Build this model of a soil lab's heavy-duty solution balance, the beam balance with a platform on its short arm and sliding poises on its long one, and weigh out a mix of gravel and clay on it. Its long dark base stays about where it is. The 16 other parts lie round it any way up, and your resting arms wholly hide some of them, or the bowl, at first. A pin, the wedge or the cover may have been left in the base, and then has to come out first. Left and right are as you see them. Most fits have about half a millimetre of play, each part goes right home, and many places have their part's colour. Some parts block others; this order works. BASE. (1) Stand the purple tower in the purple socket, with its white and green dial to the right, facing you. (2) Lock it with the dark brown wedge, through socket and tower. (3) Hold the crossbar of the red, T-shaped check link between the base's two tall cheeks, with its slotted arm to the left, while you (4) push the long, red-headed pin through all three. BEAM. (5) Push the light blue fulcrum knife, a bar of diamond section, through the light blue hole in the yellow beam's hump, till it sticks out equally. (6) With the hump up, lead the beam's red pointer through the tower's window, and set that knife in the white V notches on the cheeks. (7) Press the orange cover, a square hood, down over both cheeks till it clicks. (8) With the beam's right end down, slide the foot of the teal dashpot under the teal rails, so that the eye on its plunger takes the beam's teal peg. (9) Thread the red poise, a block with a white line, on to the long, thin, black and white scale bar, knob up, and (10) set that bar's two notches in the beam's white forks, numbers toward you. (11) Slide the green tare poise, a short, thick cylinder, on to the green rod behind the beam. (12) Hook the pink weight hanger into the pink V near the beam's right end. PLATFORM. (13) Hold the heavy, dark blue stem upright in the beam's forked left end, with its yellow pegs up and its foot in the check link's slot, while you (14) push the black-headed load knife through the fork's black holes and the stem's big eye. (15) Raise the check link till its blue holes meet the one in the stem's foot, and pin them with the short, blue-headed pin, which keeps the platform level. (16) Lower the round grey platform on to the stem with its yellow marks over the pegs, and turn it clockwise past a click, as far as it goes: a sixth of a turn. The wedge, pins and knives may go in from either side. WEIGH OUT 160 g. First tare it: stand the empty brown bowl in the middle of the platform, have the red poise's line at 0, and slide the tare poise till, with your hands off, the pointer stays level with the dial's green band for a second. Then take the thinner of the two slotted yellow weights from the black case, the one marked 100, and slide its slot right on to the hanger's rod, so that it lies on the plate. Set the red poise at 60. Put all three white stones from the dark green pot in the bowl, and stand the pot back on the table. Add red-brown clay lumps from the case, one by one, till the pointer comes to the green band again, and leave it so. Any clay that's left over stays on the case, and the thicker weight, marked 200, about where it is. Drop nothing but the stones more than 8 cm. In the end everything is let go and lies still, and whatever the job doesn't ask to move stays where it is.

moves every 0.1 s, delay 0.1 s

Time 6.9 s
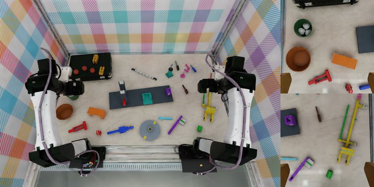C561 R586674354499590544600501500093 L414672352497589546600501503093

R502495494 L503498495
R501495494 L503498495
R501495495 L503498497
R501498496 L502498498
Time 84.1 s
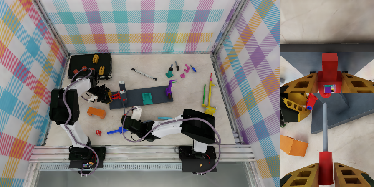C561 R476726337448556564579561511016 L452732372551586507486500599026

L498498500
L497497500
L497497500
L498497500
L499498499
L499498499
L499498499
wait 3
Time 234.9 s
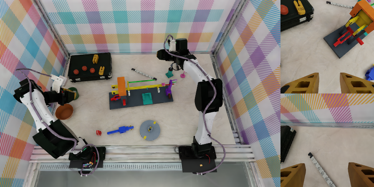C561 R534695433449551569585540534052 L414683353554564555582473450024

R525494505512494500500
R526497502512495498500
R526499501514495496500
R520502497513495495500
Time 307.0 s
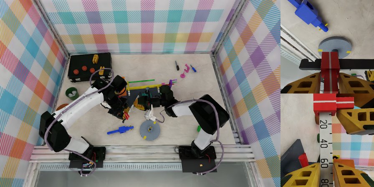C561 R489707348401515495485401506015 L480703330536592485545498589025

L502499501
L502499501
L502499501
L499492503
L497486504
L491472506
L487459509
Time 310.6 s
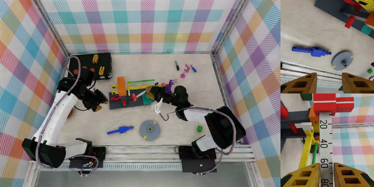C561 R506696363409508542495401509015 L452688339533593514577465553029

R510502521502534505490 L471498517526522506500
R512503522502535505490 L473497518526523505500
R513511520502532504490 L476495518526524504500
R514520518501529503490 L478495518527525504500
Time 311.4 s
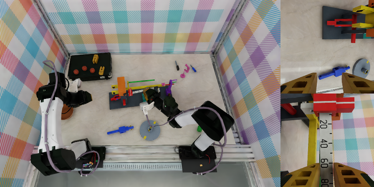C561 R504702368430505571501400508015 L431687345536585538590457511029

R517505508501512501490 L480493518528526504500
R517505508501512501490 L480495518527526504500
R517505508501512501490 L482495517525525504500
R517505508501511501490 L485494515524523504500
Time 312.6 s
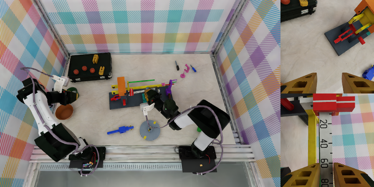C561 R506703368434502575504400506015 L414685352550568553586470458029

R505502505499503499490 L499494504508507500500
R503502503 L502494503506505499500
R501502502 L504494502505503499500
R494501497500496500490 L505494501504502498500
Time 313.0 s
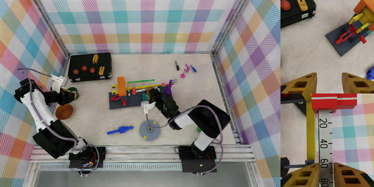C561 R511703372443503582503400506015 L413685353552566554583473452029

R481499487500489500490 L504495501503501498500
R479498485501487501490 L504495501503501498500
R480496486501487501490 L503496501
R482496488501488501490 L502497500
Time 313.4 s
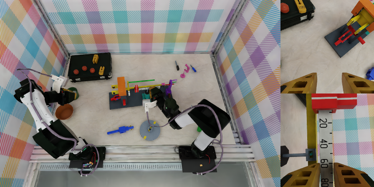C561 R513704374446504584503400507015 L413684353554564555583474450029

R485496489501490501490 L501498500
R486496490501491501490
R488497492501492500490
R494496496501495500490
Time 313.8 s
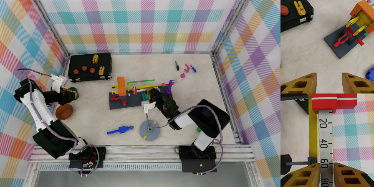C561 R509704371440504580503400507015 L414683353554563555582473450029

R498497499
R501497501
R502497502
R502497502
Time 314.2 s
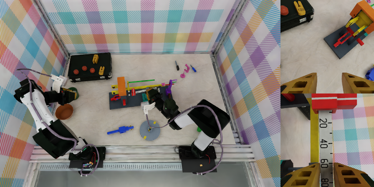C561 R508704370437504578503400507015 L414683353554563555582473450029

R501497502
R501497501
R500497501
R501497501
R501497501
R501497501
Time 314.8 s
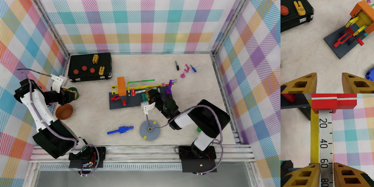C561 R508704370437504578502400507015 L414683353554563555582473450029

R501498501
R501498502
R501499502
R501499501
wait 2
R501501502501504500490
R502503504501508500490
R501506504501507500490
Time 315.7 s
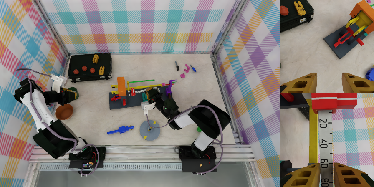C561 R508704370438504578502400507015 L414683353554563555582474450029

R501509503500506500490
R500509502500504500490
R500505501
R500504500
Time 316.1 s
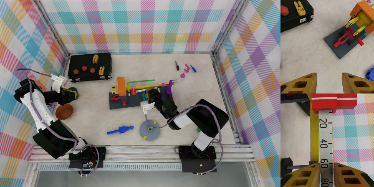C561 R508705371441504581502400507015 L414683353554563555582474450029

R500505500
R500505500
R500505500
R500504500
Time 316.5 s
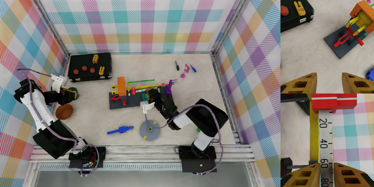C561 R508705371442503581503400506015 L414683353554563555582474450029

R500503500
hold
hold
hold
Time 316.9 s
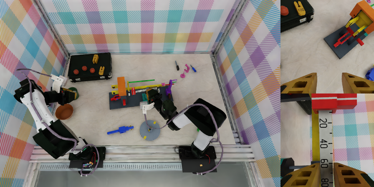C561 R508706371443503582503400506015 L414683353554563555582474450029

hold
R500501498500502501490
R500501497499504502490
R501501498499504501490
hold
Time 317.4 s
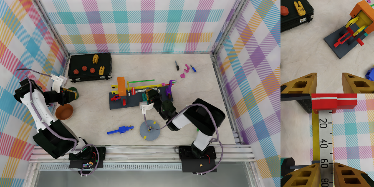C561 R508706371445503583503400506015 L414683353554563555582474450029

hold
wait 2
R500501499
R500503499
R500504499
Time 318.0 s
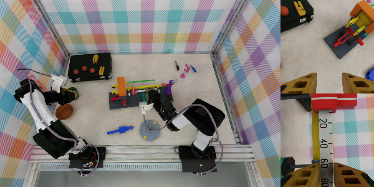C561 R508706371446503584503400506015 L414683353554563555582474450029

R500506499
R499507498
R499509498
R499511498
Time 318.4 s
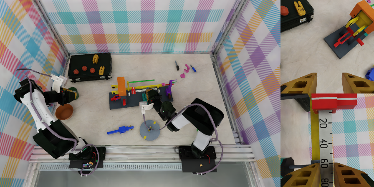C561 R508706371447502585505400505015 L414683353554563555582474450029

R499512498498499500490
R499512497497498499490
R499513497497498499490
R499513497496498498490
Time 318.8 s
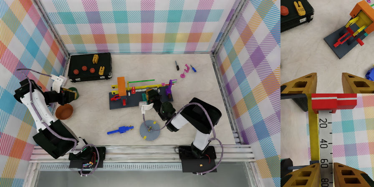C561 R508705371447499585506400503015 L414683353554563555582474450029

R499513497496498498490
R499513497496498498490
R499513497496498498490
R500513497496499497490
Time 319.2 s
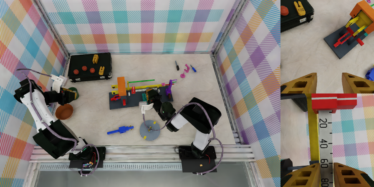C561 R508705372447499585507400503015 L414683353554563555582474450029

R500513497496499497490
R500513497496499497490
R500512498496499497490
R500512498496499497490
R500512498497499497490
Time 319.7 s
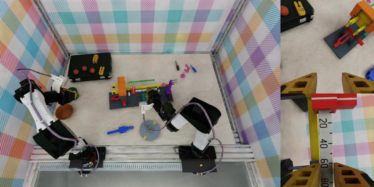C561 R508705371447499585507400503015 L414683353554563555582474450029

R500511498497499497490
R500511499497499498490
R500511499497499498490
R500510499497500498490
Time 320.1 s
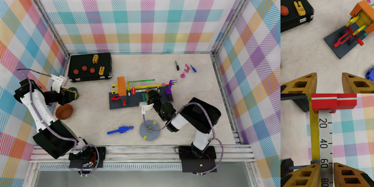C561 R508705371447498585507400503015 L414683353554563555582474450029

R500509499497500498490
R500509500497500498490
R500509500497500498490
R500509500497500498490
R500509500497500498490
R500509500497500498490
R500509499497500498490
R500509499497500498490
R500509500497500498490
R500509500497500498490
R500503500497500498490
R501497500497500497490
R501495501497500497490
R501493501
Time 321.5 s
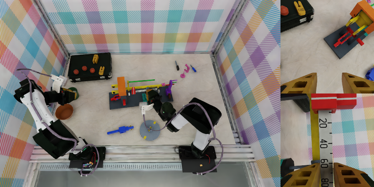C561 R508706371446500584506400504015 L414683353554563555582474450029

R501492501
R501491502
R501491502
R501491503
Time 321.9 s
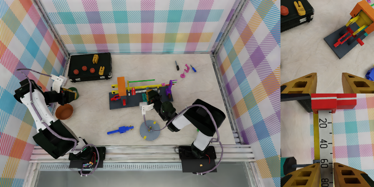C561 R508706370446503584504400507015 L414683353554563555582474450029

R501491503
R501491503
R501491503
R501491503
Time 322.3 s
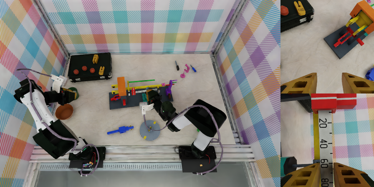C561 R508706370446504584504400508015 L414683353554563555582474450029

R500492503503501501490
R500492502503501501490
R500492502503501501490
R500493502503501501490
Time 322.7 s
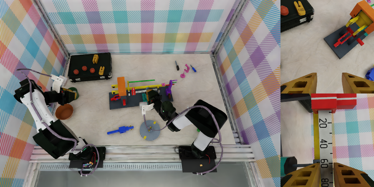C561 R508706370446505584504400508015 L414683353554563555582474450029

R500493502503501501490
R500494502
R500494502
R499494502
R499494501
R499494501
R500494502
R500494502
R500494501
R500494500
R500494500
R500494500
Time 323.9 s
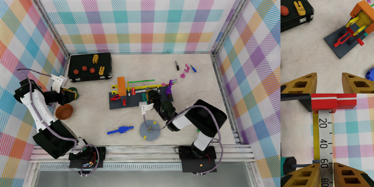C561 R508706371446505584503400508015 L414683353554563555582474450029

R500494500
R500495500
R500495500
R500495500
R500495500
R500495500
R500495500
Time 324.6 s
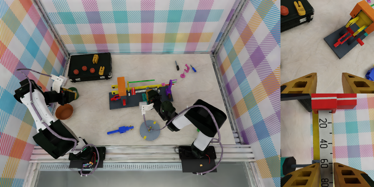C561 R508706371446504584503400507015 L414683353554563555582474450029

R500496500
R500497500
R500497499
hold
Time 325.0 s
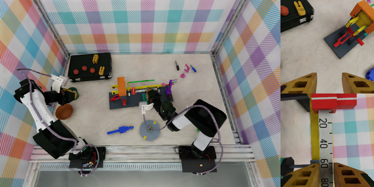C561 R508705371446503584504400506015 L414683353554563555582474450029

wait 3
R500500498499502500490
R500500496499504499490
R501502496499504499490
R501504497499503499490
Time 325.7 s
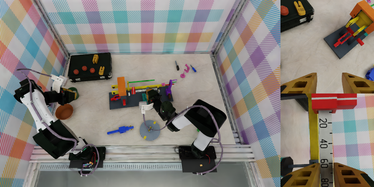C561 R508705370447503585504400506015 L414683353554563555582474450029

R502504499
R501504499
R501504498
R500504498
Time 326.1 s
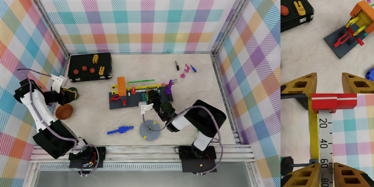C561 R509705370449503586504400506015 L414683353554563555582474450029

R500504498
R500504498
R500504498
R501504499
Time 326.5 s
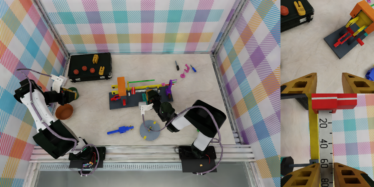C561 R508705370449503586504400506015 L414683353554563555582474450029

R501504499
R501504499
R501504499
R501504499
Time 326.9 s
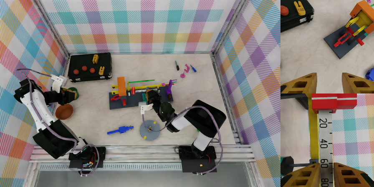C561 R508705370449503586504400506015 L414683353554563555582474450029

R501504499
R501504499
R500503500
R500502500
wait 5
R500502501
R499503503499498500490
R499503503
R499501502
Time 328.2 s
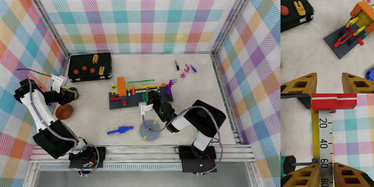C561 R509706370449504586503400506015 L414683353554563555582474450029

R499500501
R499500501
R499499501
R499500501
R499500501
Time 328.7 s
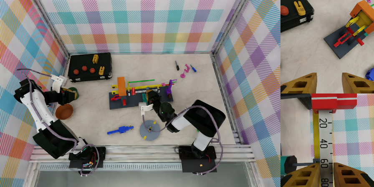C561 R509706370449504586503400507015 L414683353554563555582474450029

hold
hold
hold
R499501501
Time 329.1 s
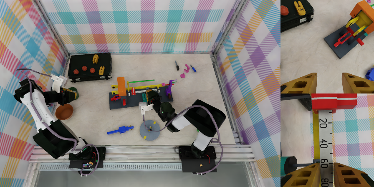C561 R508706370448504585504400507015 L414683353554563555582474450029

R499502501
R499503501
R498502500
R498502500
R498500500
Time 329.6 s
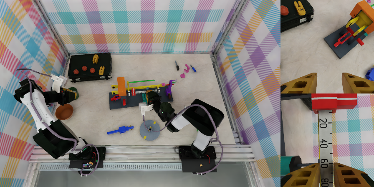C561 R508708370448506585503400508015 L414683353554563555582474450029

R498500500
R499501500
R499501499
hold
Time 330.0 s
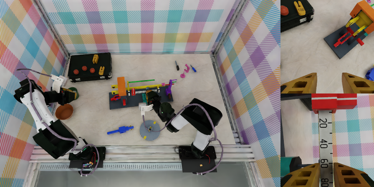C561 R508708370448504585504400507015 L414683353554563555582474450029

hold
hold
R499501499500500500517
R499501499500500500517
R504500494499500500515
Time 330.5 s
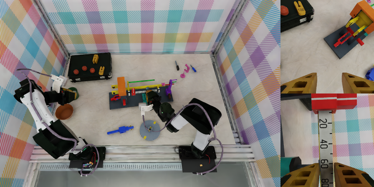C561 R508709371448504585504400507030 L414683353554563555582474450029

R509498489
R513497485
R513493484
R511491486
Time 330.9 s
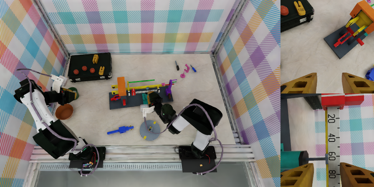C561 R511711368448507585502400510031 L414683353554563555582474450029

R508488488503501502500
R506486489503501503500
R506485490504501503500
R508485492504502503500
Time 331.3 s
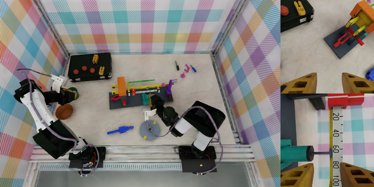C561 R513712364447509584501401511031 L414683353554563555582474450029

R509486493503502503500
R508486494503502503500
R506486496503502503500
R504488497503502502500
